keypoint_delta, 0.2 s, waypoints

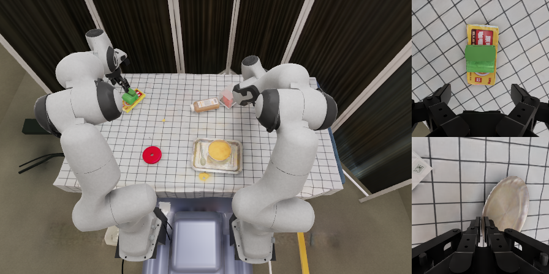R 284 1037 768, 27 96 2, 96 -27 -2, 6. L -434 956 808, 1 100 -1, 82 -1 -57, 85. Camera 1107, 1 88 47, 100 -1 0

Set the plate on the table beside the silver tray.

R421433476509497481496499470 L500500500496500503504500498
